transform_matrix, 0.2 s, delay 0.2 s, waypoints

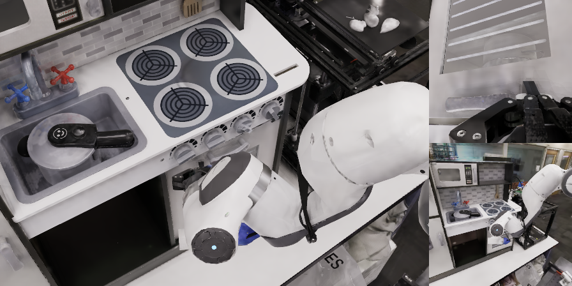R 641 64 387, 64 -48 -59, 61 79 1, 0. Camera 163 470 1344, 43 -40 -81, -68 -73 0
matrix: -0.465 0.608 0.644 0.641 0.371 0.794 -0.482 0.064 -0.804 0.014 -0.595 0.387; gripper: 0.000

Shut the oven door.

matrix: -0.506 0.589 0.630 0.645 0.360 0.808 -0.466 0.075 -0.784 -0.009 -0.621 0.364
